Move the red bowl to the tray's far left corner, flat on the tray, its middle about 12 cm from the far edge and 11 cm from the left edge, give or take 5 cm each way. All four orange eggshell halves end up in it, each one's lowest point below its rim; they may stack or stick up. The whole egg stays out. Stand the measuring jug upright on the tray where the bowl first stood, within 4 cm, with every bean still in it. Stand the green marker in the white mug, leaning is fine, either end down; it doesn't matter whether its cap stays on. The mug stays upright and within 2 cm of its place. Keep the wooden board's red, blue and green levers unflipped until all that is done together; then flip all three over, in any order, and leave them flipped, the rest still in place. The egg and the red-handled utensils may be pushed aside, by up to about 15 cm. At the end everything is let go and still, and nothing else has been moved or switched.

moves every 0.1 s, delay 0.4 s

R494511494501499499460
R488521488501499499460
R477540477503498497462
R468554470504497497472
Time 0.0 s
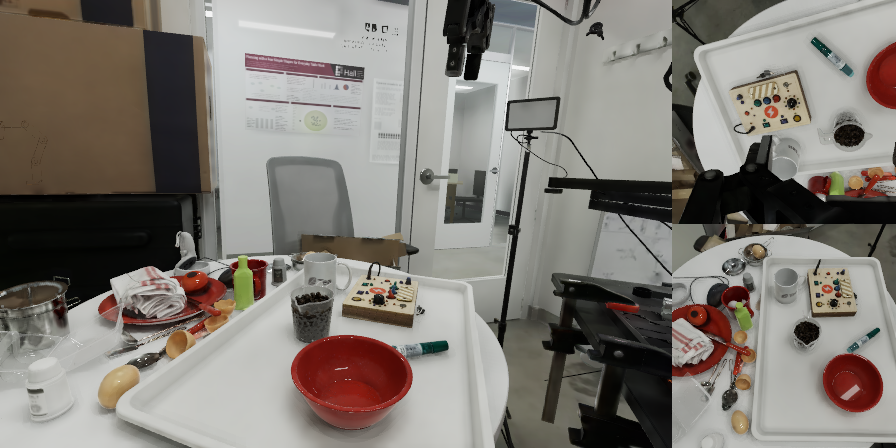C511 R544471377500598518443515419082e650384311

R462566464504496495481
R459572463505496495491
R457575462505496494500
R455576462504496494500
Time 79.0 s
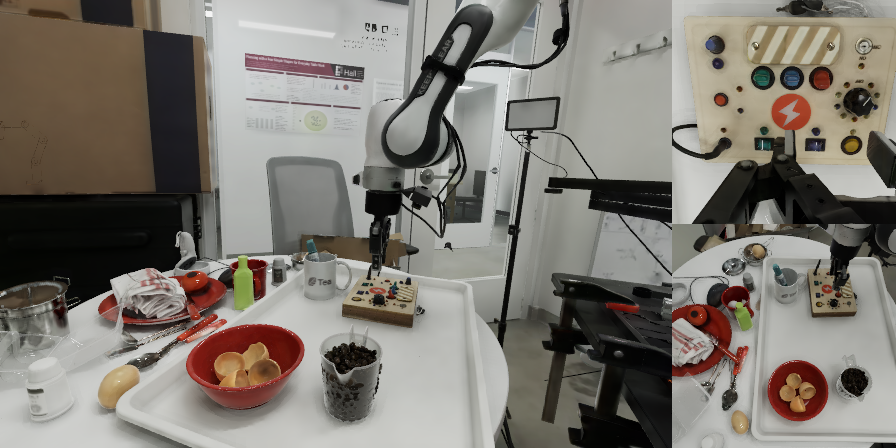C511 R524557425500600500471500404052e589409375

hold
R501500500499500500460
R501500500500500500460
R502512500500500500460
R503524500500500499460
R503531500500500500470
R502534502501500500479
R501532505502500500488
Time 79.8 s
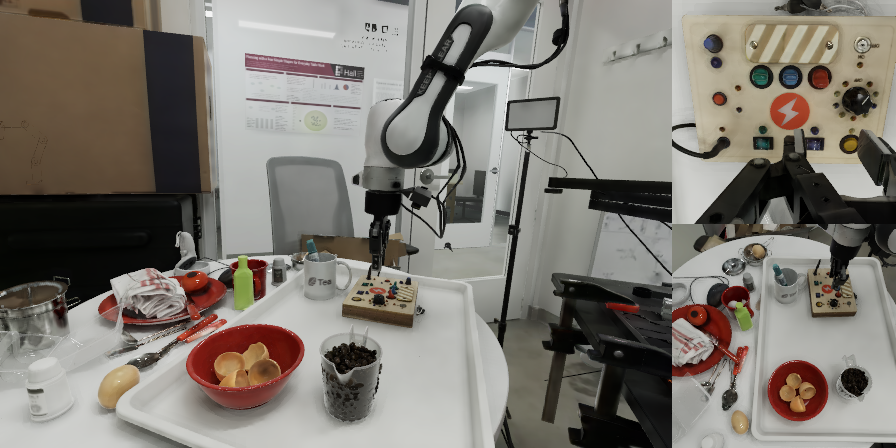C511 R524557425500600500471500404035e589410375

R500529506
R499519507503499500500
R498511506503499500500
R502504505503498500500
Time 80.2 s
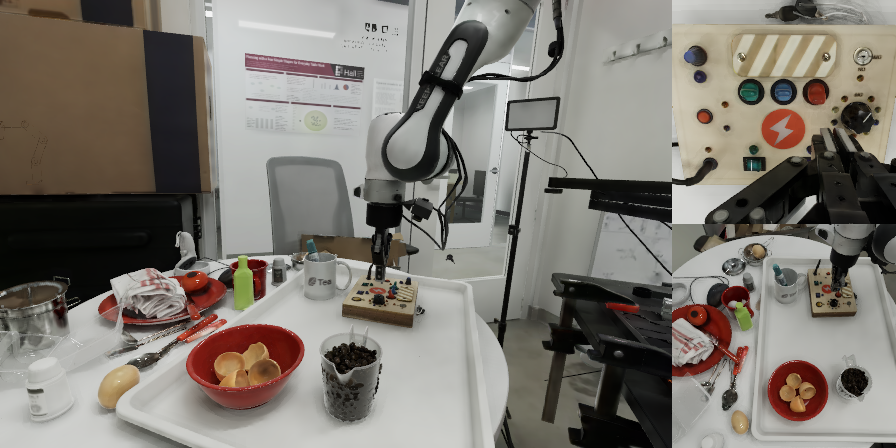C511 R525565423500600498470498405001e587414378

R506501504504498500500
R510500503504498500500
R514500501503498500500
R513499499503498500500
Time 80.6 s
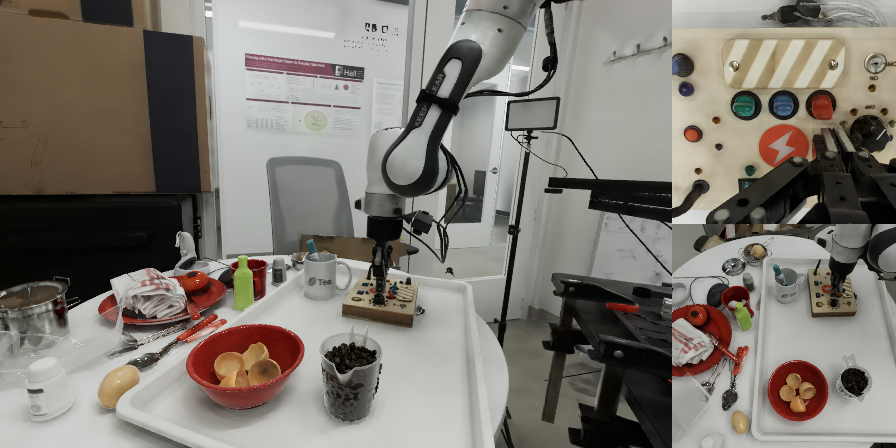C511 R526571423500600497469497405000e585418380

R510498499503498500500
R508497500503498500500
R507496501503498500500
R506496501503498500500
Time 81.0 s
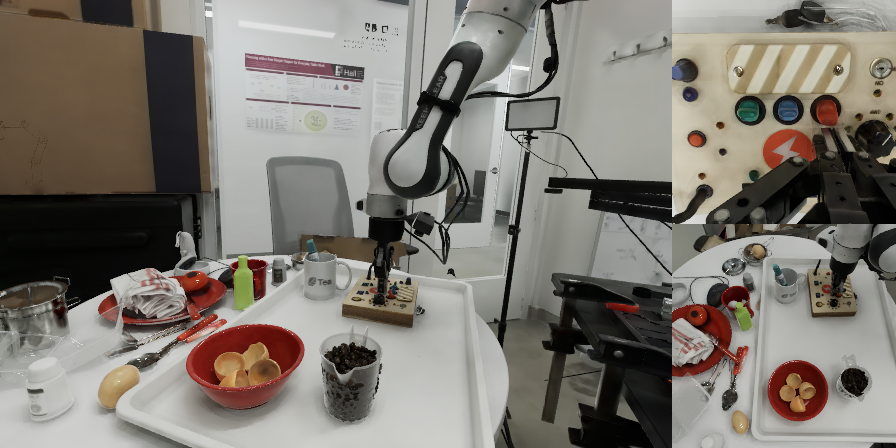C511 R527572423500600497469497405000e585418380

R506496501503498500500
R506495500503499500500
R505495500
R504496499
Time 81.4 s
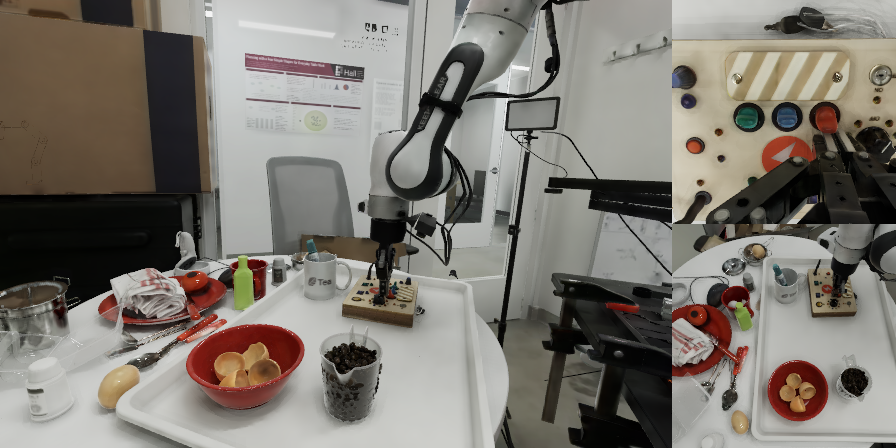C511 R528572423500600497469497405000e585418380

R502497499
R500498499
hold
hold
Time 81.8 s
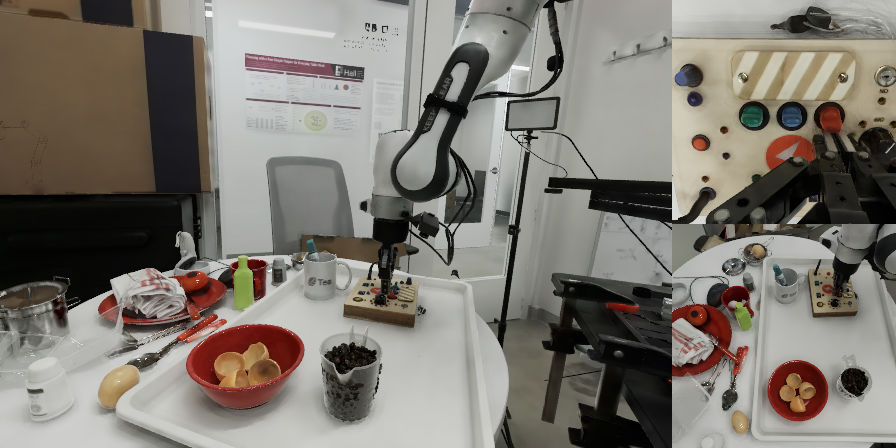C511 R529572423499600499472499404000e586417380

hold
hold
hold
hold
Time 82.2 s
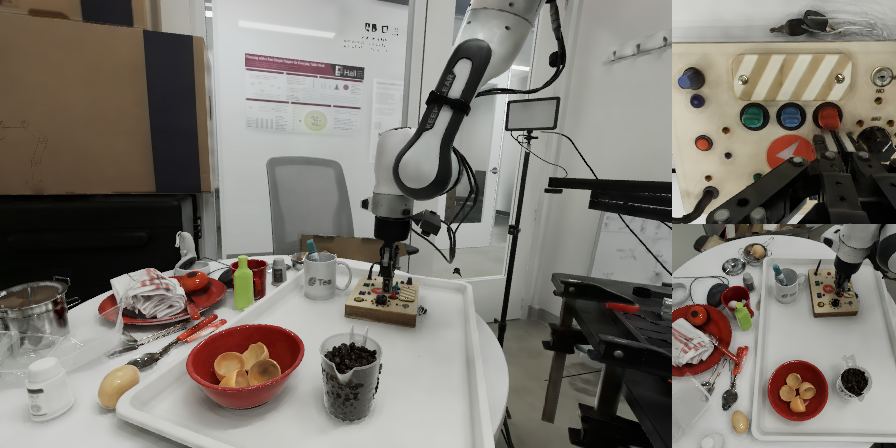C511 R529571423500600500471500404000e586416379

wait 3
R497493501
R494485502
R497480504
R500476504
R514481503
R526487502
R536495502
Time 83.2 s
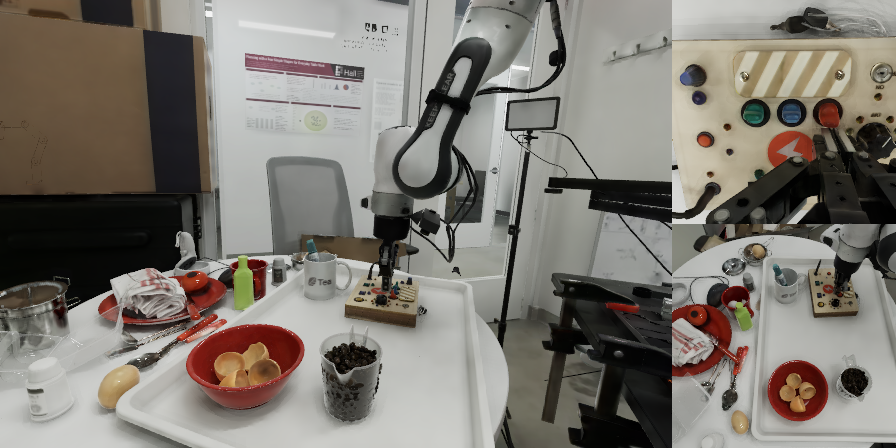C511 R529569424500600501470501404000e586416379

R541499502497498499500
R531506501498498500500
R520511500499497501500
R509515498499497502500
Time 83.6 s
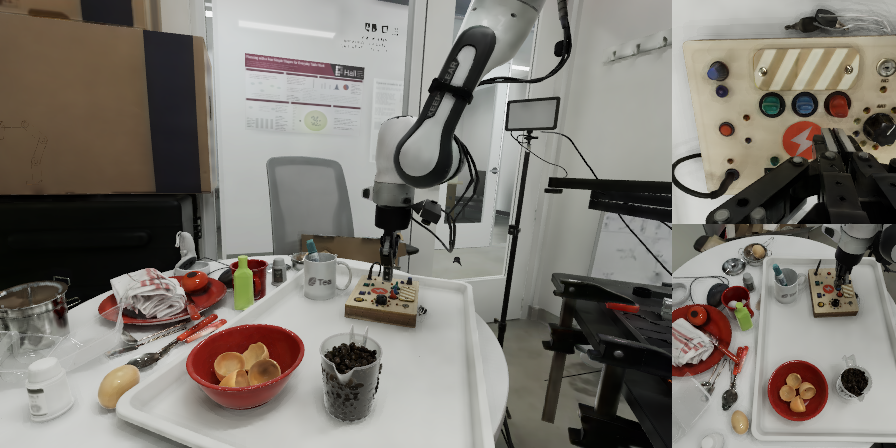C511 R531565426500600502469502405000e588413378

R502519498499497502500
R499517499499498502500
R499513501
R494509504
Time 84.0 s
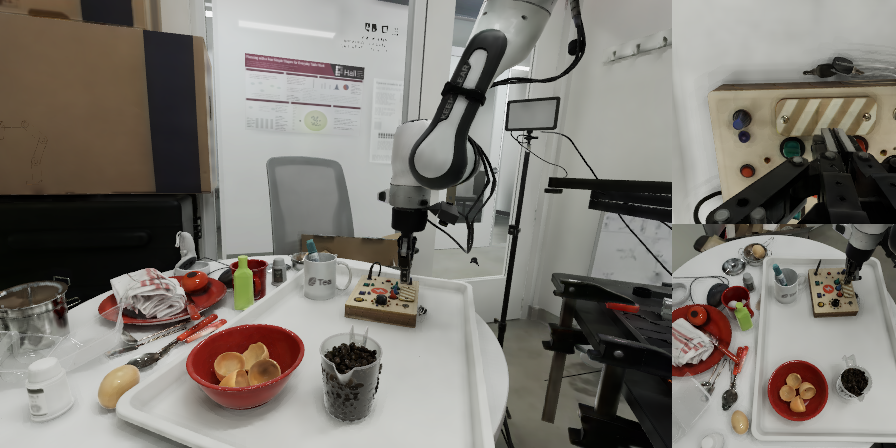C511 R540567427502600500469501405000e592412379

R489506506
R486505508
R483505507
R486506505
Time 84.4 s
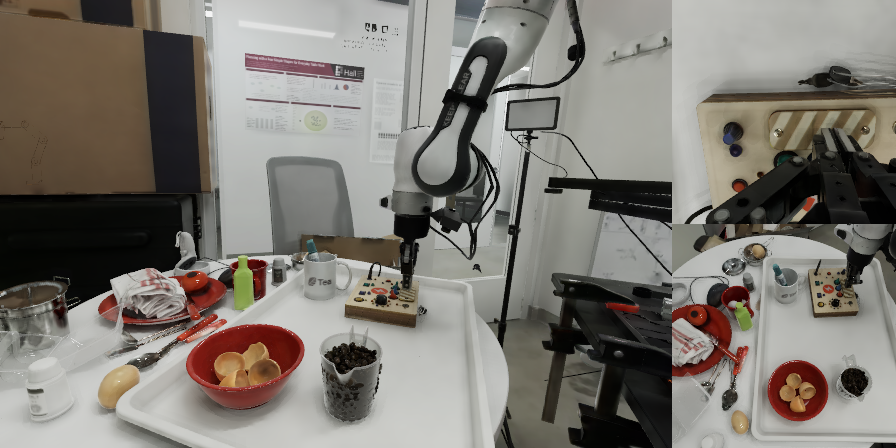C511 R541570426501600499469500405000e591413380

R489507502
R492507501
R494507500
R494507500
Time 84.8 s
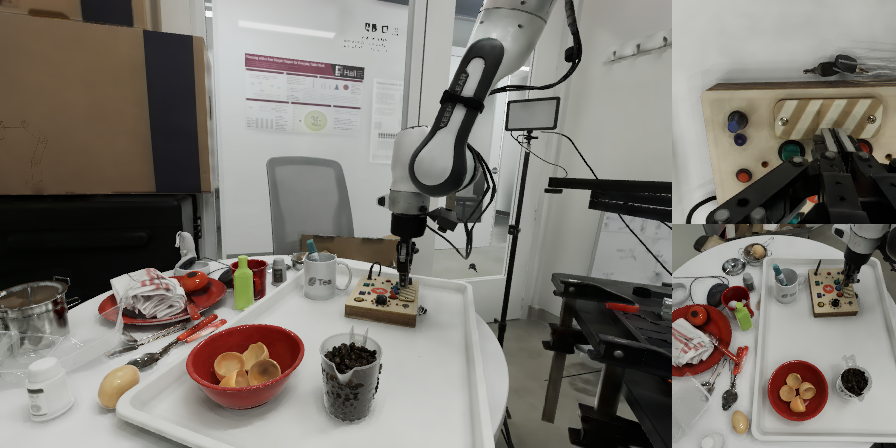C511 R539569428500600501469501405000e591414381

R494506500
R495505500
R497503500
R499502500
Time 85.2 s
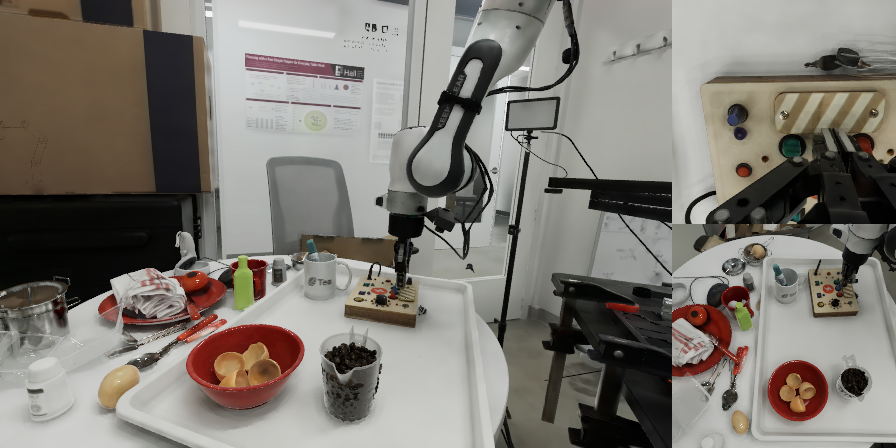C511 R538570428500600501470501405000e590415381

R499500501
hold
hold
hold
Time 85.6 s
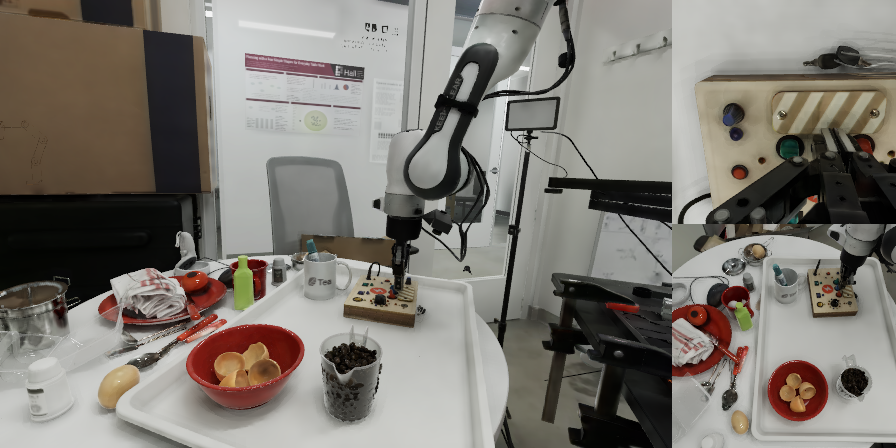C511 R537571428500600500470500404000e589416382

hold
hold
R508499497
R516499495
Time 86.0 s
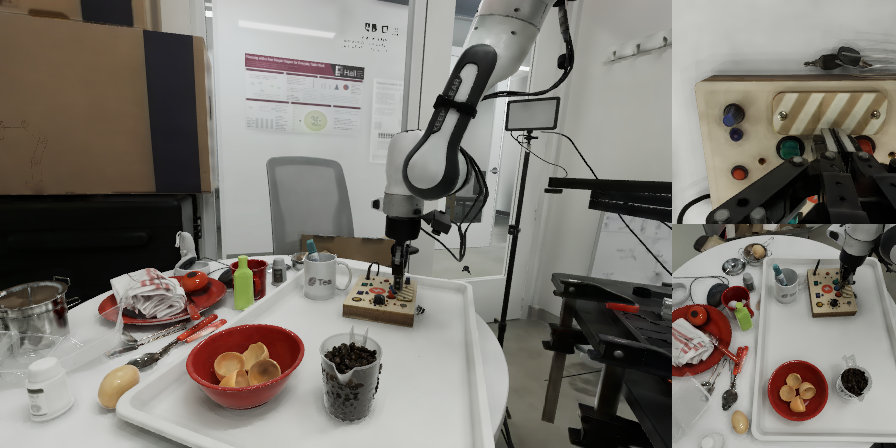C511 R536571428500600500471500404000e589416382

R519499500
R520499506
R516497513
R512497517
